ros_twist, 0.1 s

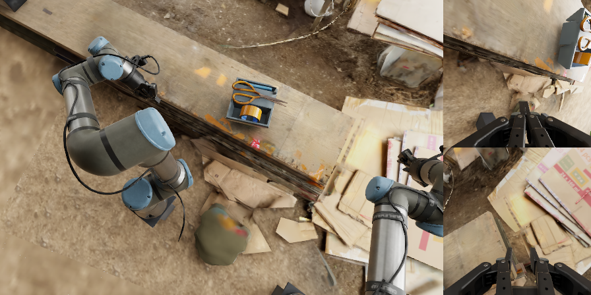R 633 -349 580, 39 10 -91, -33 -91 -24, 33. L 349 577 465, 11 -58 -81, 39 -72 57, 1. Camera 51 23 1545, 25 18 -95, 59 -81 0

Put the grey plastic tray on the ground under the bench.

right_twist: {linear: {x: 0.000, y: 0.000, z: 0.000}, angular: {x: 0.00, y: 0.00, z: 0.00}}
right_gripper: {position: 0.032}
left_twist: {linear: {x: 0.110, y: -0.081, z: -0.058}, angular: {x: 0.40, y: 0.06, z: -0.05}}
left_gripper: {position: 0.000}
